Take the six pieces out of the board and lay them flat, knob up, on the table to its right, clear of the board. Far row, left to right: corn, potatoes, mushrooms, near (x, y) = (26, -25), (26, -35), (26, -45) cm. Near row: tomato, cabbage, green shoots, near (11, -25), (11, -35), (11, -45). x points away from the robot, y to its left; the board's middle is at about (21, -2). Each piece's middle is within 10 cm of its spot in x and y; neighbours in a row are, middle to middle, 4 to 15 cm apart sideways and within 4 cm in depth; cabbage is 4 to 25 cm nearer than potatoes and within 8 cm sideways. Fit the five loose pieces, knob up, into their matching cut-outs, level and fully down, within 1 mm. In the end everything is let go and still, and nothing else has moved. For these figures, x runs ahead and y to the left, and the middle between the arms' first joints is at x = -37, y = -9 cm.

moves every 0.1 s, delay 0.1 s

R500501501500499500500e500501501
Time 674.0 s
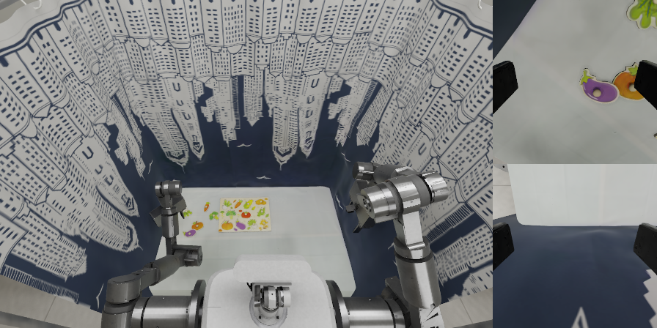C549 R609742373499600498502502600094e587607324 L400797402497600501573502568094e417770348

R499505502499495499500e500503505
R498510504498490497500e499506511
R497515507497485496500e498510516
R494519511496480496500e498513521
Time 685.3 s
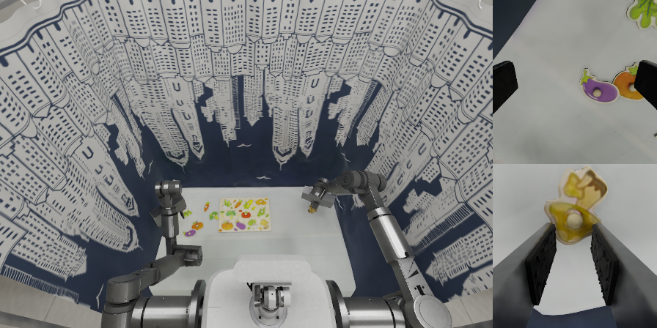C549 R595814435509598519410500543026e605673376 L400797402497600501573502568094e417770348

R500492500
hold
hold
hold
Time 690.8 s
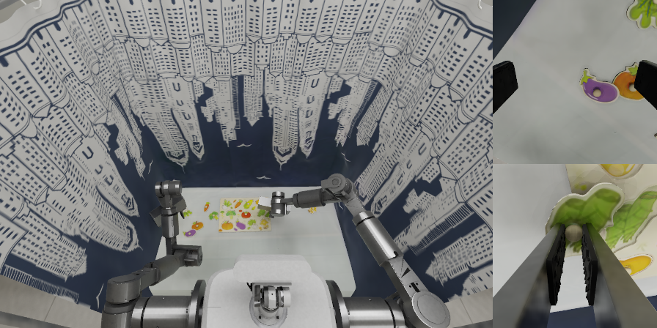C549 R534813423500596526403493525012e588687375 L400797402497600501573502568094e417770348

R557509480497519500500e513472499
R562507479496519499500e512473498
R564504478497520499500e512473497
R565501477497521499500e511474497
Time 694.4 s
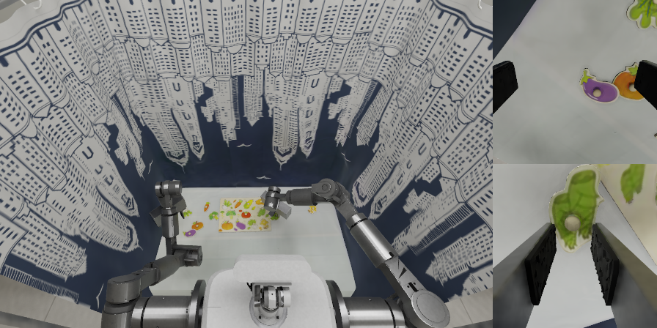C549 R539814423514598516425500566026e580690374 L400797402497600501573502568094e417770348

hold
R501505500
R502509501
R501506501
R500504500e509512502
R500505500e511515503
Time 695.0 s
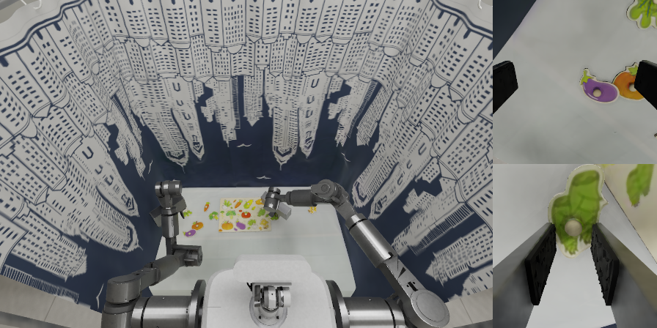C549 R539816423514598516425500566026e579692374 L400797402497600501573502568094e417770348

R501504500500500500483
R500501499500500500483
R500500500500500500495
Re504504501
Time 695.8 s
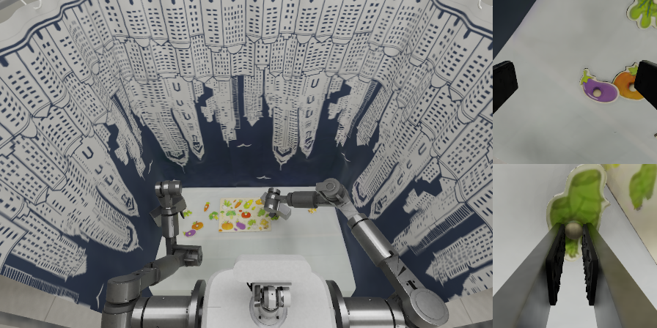C549 R539817423514598516424500565012e584696375 L400797402497600501573502568094e417770348

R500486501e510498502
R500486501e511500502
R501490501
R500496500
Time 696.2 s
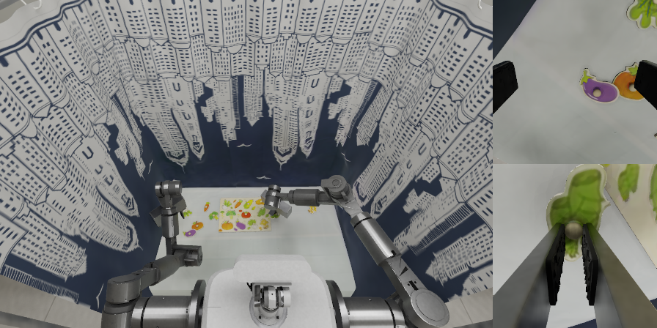C549 R539811422514598516424500565012e586695375 L400797402497600501573502568094e417770348

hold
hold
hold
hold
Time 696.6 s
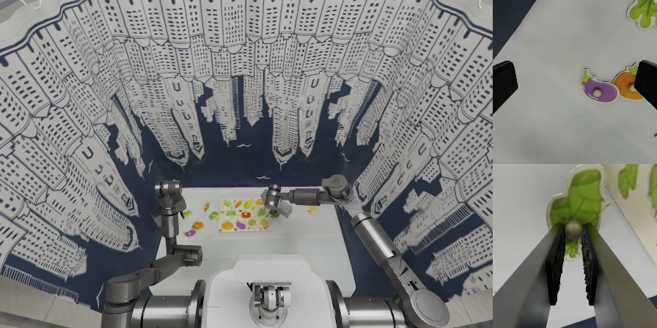C549 R539810423514598516424500565012e586694375 L400797402497600501573502568094e417770348

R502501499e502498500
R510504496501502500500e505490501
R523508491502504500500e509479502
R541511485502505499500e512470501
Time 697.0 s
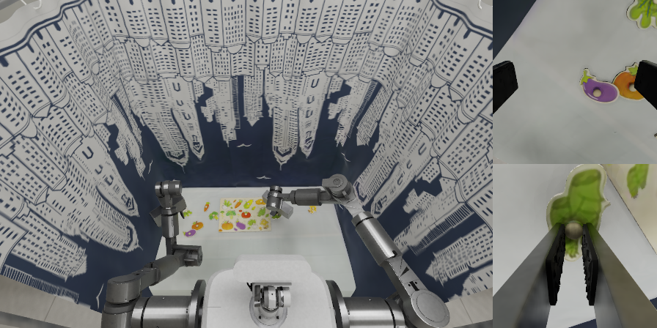C549 R542812421514598517426499567012e588691375 L400797402497600501573502568094e417770348

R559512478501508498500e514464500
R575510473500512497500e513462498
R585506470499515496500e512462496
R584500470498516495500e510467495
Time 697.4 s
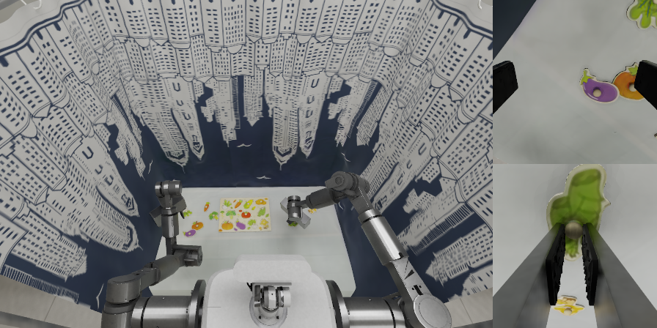C549 R565816411519597516435500576012e593678375 L400797402497600501573502568094e417770348

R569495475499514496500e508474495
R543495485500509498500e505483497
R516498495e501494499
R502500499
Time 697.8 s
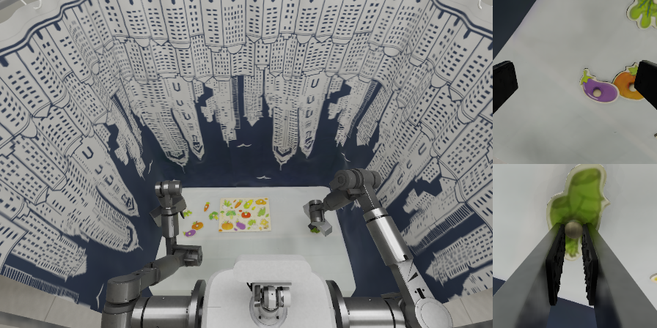C549 R595816400527596509452505587012e596667374 L400797402497600501573502568094e417770348

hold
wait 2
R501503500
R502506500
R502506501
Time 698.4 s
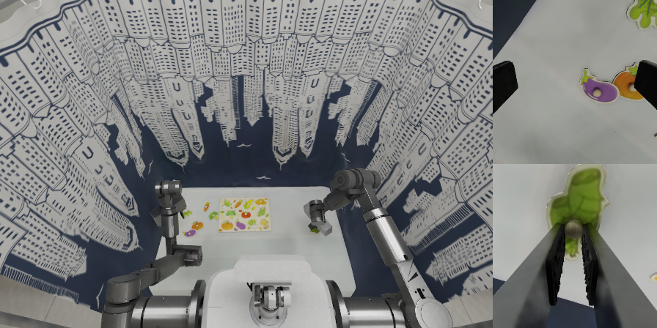C549 R595816400526596510452505588012e597667374 L400797402497600501573502568094e417770348

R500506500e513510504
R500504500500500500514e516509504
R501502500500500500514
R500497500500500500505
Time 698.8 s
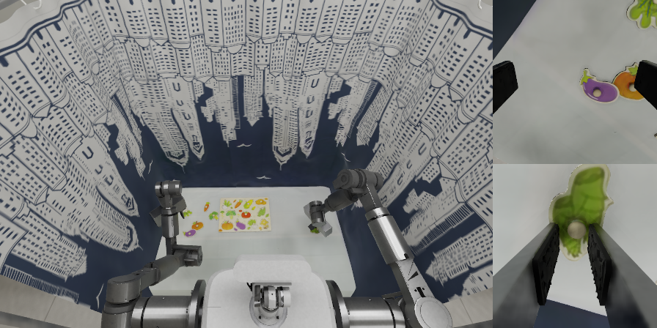C549 R596818401527596510452505588023e600670375 L400797402497600501573502568094e417770348

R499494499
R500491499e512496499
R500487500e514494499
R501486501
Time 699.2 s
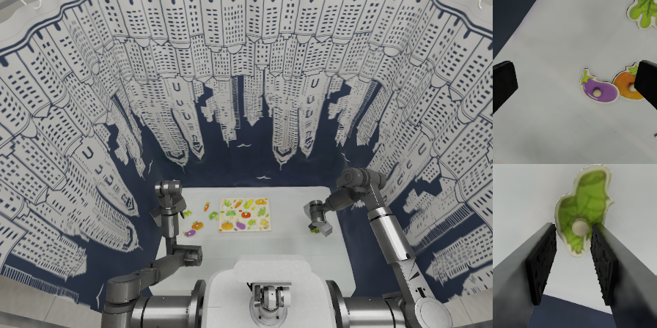C549 R595816400527596509452505588026e602668374 L400797402497600501573502568094e417770348

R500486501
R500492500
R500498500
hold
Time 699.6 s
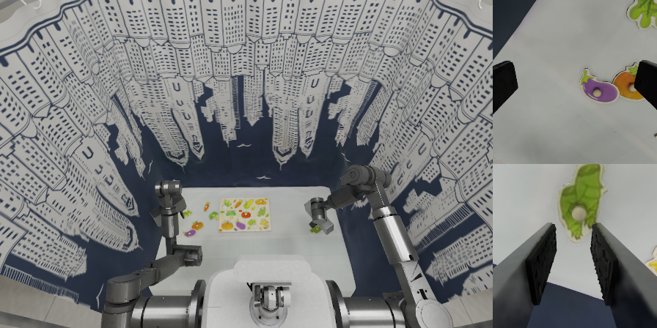C549 R595811401527596510452504588026e604665373 L400797402497600501573502568094e417770348

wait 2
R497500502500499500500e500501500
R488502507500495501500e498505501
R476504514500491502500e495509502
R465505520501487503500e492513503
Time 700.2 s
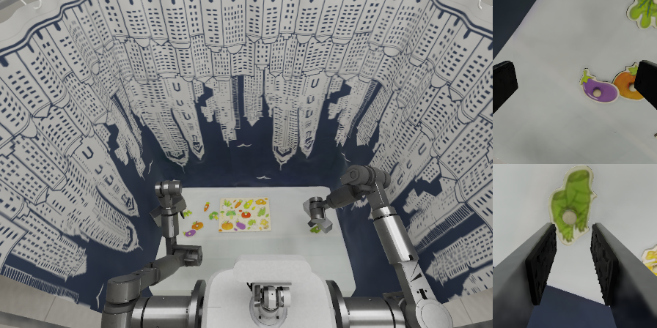C549 R592811403525596511447504585026e604666374 L400797402497600501573502568094e417770348

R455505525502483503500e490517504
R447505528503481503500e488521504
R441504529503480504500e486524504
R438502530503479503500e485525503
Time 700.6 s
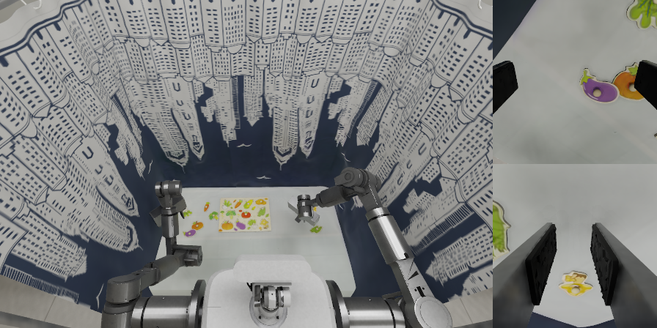C549 R571813415516597520427498568026e599674375 L400797402497600501573502568094e417770348

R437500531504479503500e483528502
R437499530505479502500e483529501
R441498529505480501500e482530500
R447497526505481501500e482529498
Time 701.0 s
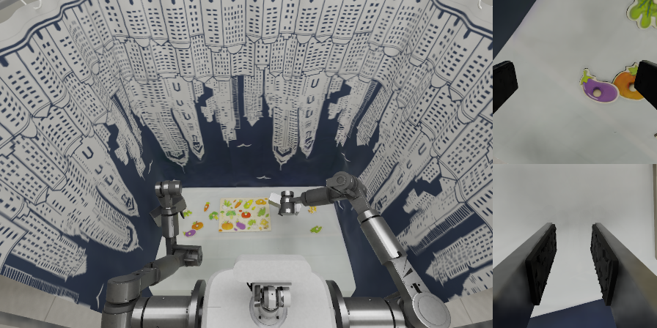C549 R545812430505595530409493540026e592686376 L400797402497600501573502568094e417770348

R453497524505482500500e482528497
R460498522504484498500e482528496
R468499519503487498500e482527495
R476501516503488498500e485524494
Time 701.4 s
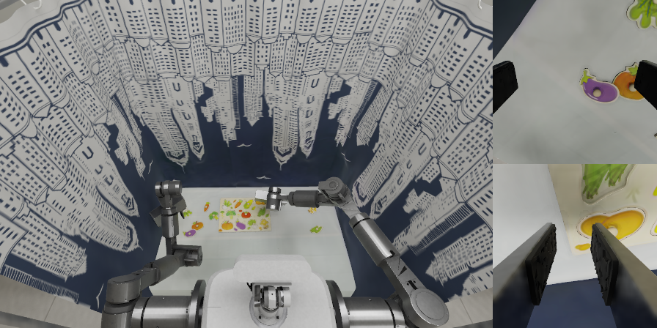C549 R526811441498593537401492513026e584698375 L400797402497600501573502568094e417770348

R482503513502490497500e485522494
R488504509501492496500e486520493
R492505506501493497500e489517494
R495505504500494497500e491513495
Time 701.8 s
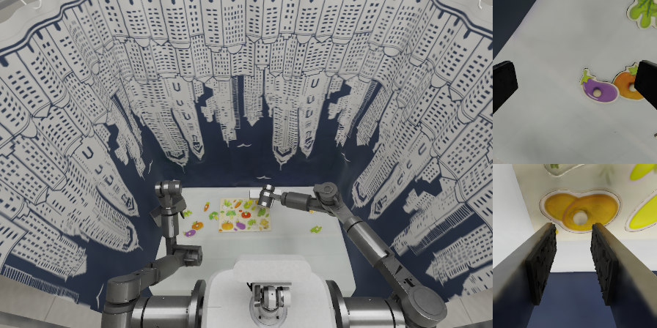C549 R519812447497592539400497498026e578707372 L400797402497600501573502568094e417770348

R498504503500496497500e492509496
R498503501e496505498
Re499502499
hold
